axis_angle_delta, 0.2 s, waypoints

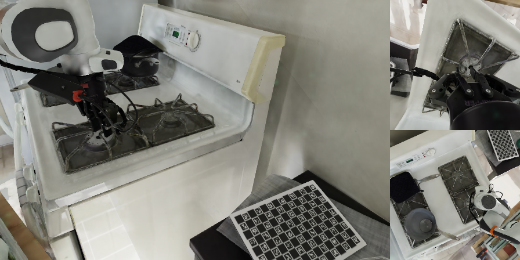R 352 82 45, 8 1 -100, -14 99 -1, 41. Camera 70 -466 410, 66 53 -53, 65 -76 4

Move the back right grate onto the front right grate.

position: 4.4 -1.0 4.2; rotation: 0.65 0.70 -0.28 0.6; gripper: 4.6
